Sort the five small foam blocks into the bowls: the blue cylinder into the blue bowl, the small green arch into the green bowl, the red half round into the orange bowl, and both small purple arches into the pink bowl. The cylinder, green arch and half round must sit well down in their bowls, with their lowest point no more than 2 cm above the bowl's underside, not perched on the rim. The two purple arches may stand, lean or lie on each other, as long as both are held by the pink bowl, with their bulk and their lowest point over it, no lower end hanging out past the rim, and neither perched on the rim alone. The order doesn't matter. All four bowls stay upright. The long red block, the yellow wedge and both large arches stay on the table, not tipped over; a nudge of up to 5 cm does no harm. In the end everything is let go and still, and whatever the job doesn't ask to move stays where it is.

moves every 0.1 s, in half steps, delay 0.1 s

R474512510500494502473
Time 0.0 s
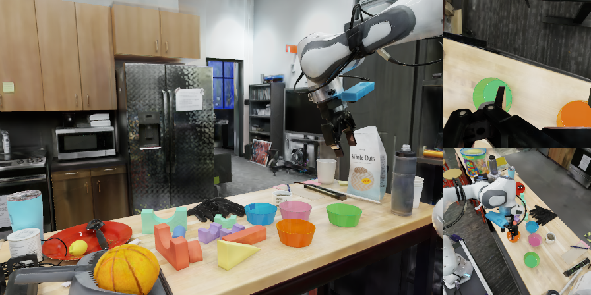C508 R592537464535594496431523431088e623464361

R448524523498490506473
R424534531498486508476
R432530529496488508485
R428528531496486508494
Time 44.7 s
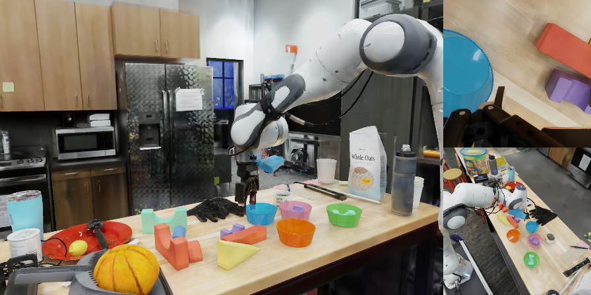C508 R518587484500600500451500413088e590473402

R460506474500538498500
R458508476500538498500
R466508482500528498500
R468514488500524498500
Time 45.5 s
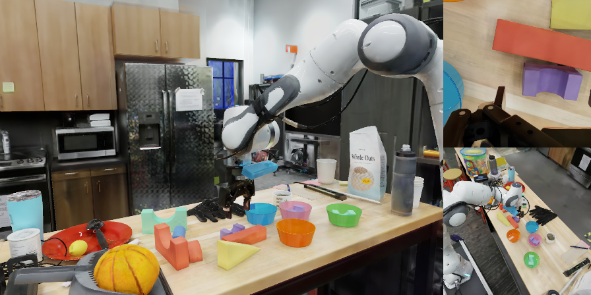C508 R511589478500600500431500428088e587474401

R472516498502518500500
R470516496502518500500
R474514498502514500500
R480512502500510500500
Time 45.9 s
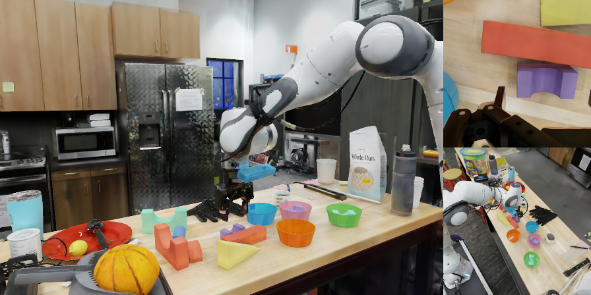C508 R509591476500600500426500433088e586474401

R484508506500508500500
R486506508500506500500
R486506508500506500500
R488506506500506500500
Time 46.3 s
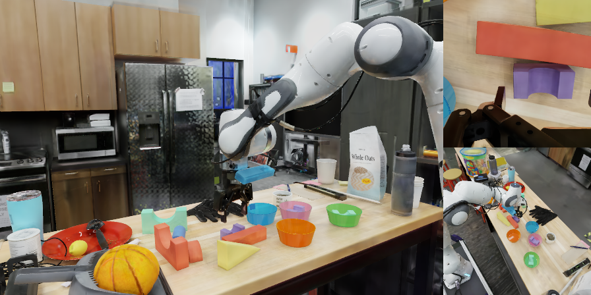C508 R508591476500600500425500434088e586475401

R490506504
R492504502
R494502500
hold
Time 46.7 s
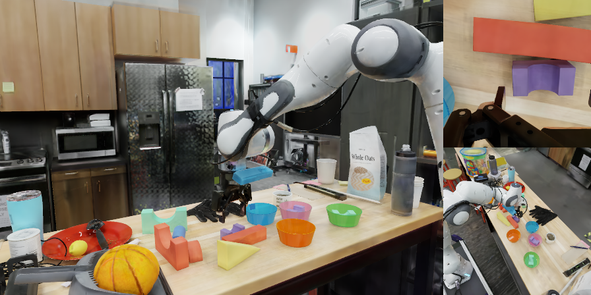C508 R507592477500600500424500435088e585475402

hold
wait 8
R504516500
R504530500500498500500
R504540500
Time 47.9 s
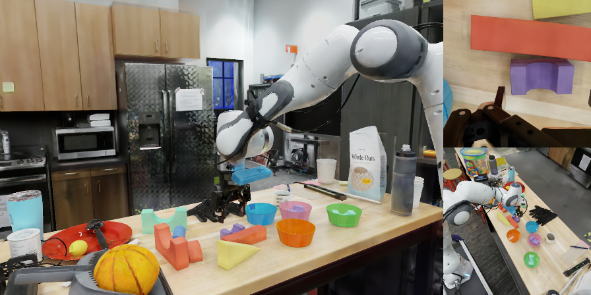C508 R507593477500600500424500435088e584476403

R502546500
R502542500
R500536502
R500530502502496500500
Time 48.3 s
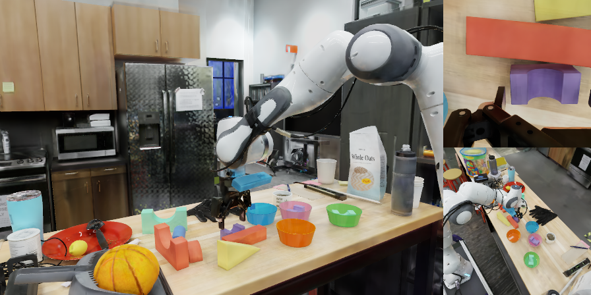C508 R507598477501600499424500435088e583477404

R500526502
R500526502
R500526500
R500520500
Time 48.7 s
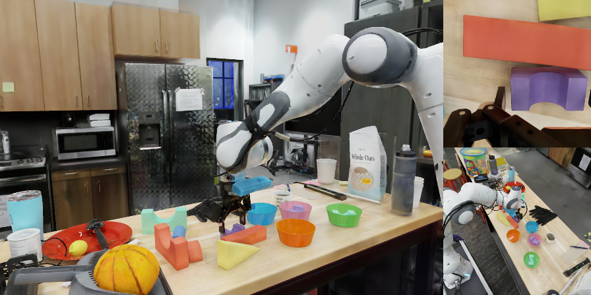C508 R507601477502600499425501434088e582478405

R500514500
R500510500
R500508500
R500508500
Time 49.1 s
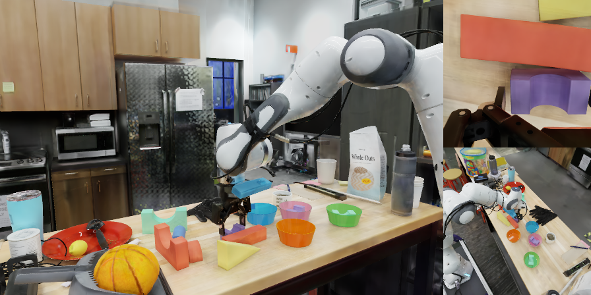C508 R507602477501600500425501434088e581478406

R500506500
R502506500
R500502500
hold
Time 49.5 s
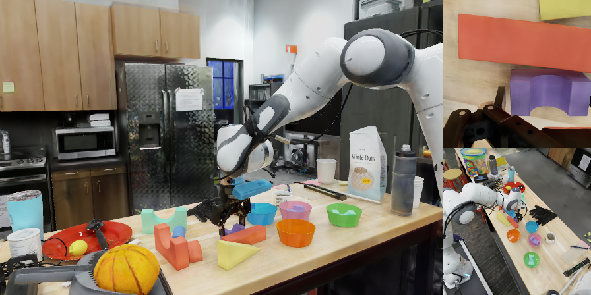C508 R507603477501600500425501434088e581478406

hold
hold
R500498500500498502460
R500498500500500502460
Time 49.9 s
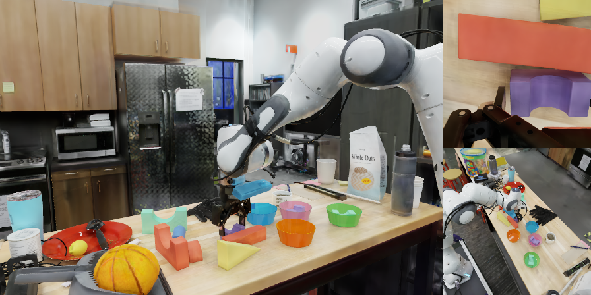C508 R507603477501600500425501434085e581478406

R502498500500500500460
R502498498500500500460
R502498498500500500460
R502498498500500500460
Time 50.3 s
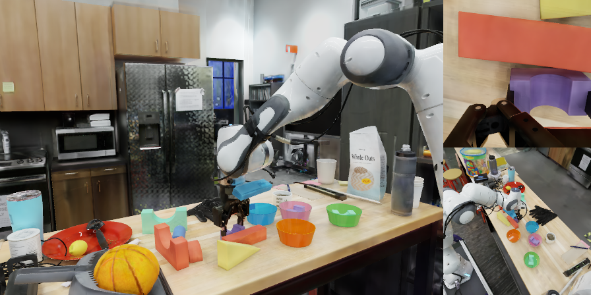C508 R507603477500600500425501434070e582478406

R502468498500500500460
R502440498
R502412498
R504392496
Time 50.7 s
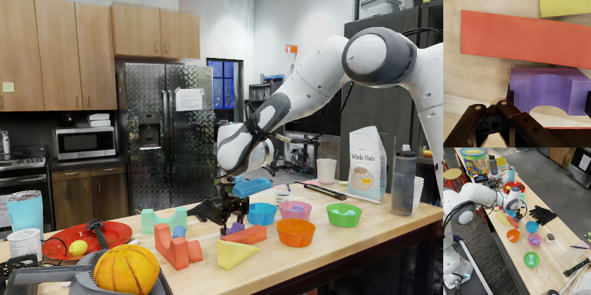C508 R507599477500600501425501434070e583477404

R504414496
R502444494
R502476494
R500494494
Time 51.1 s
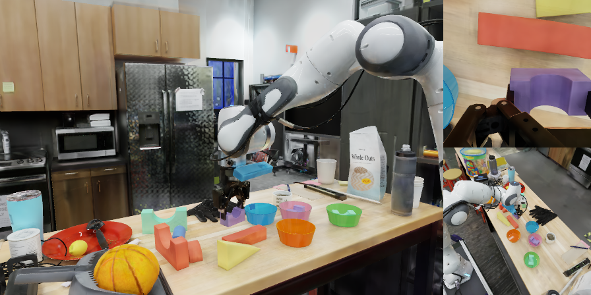C508 R507588478499600502425501434070e586474401

R500500494
R500498496
R498498496
R496496500
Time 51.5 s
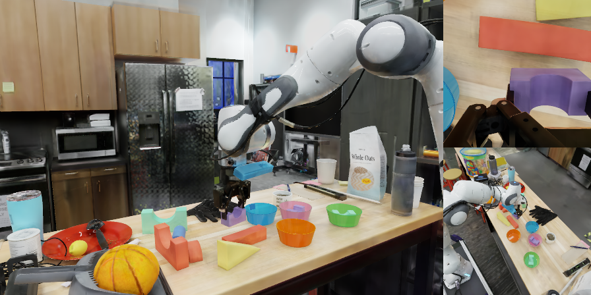C508 R508588477501600501425501433070e586474400

R494496500
R494498502
R496500502
R496502502
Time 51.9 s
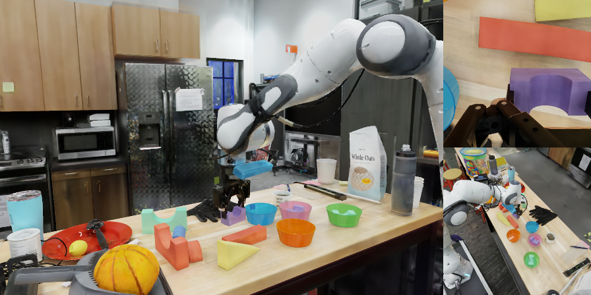C508 R508587477501600501425501433070e586474400

R498504500
R498504500
hold
hold
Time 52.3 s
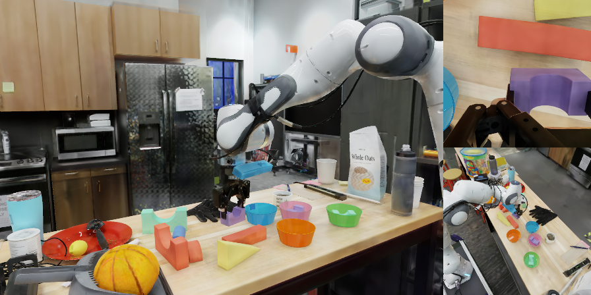C508 R507588477501600500425501434070e586474401

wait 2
R528476518
R558454537
R581452549
R593456553
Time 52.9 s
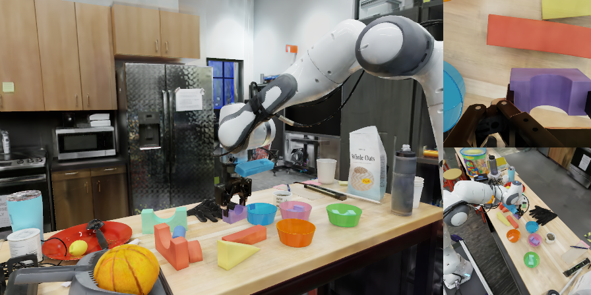C508 R512585482500600500425500433070e588474401

R594468547
R592482541
R590490537
R590496535
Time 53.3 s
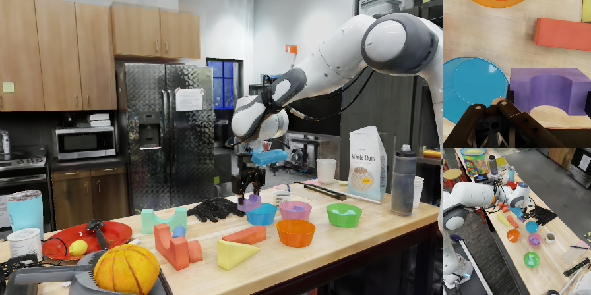C508 R525582491500600500425500434070e592473402

R590496533
R592496533
R592494533
R592494535
